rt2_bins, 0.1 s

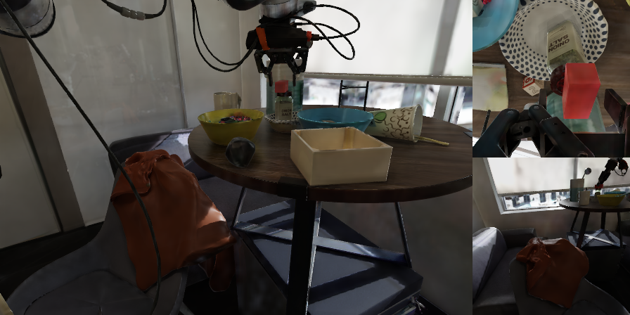R 757 -273 134, 42 13 -90, -29 96 1, 63. Camera 67 -609 209, 75 56 -36, 58 -81 -5

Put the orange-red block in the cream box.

0 128 128 128 128 128 128 72
